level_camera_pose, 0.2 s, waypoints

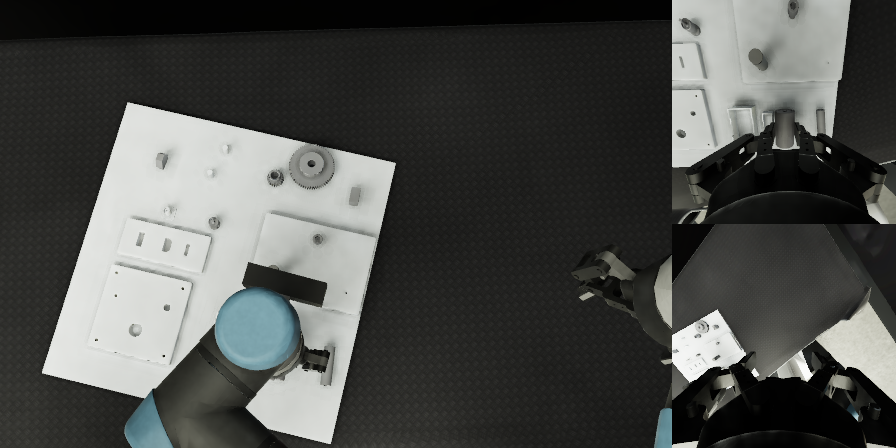R 274 781 98, -2 100 -1, 77 1 -64, 85. L -74 1057 92, 0 100 0, 97 0 -26, 30. Camera 1099, 0 97 24, 100 0 0
R569695274498600499577501436085 L482764273500600500597500474030

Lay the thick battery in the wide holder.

R568695274 L482764273500600500597500474000
